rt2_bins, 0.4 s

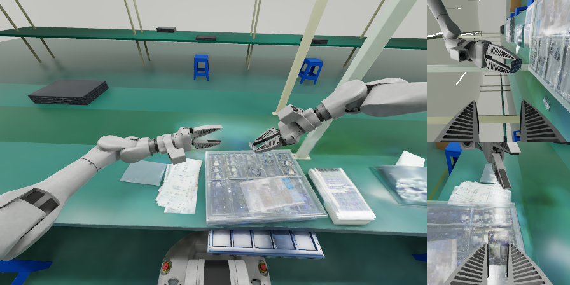R 493 -167 201, 9 67 -74, 99 -1 11, 31. L 515 -1 244, 28 -96 0, 0 0 -100, 71. Base. Camera 52 25 650, 72 -1 -70, 0 -100 2

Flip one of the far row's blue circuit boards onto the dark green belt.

0 147 176 157 230 130 103 200 128 128 128 128 128 128 105 128 128 128
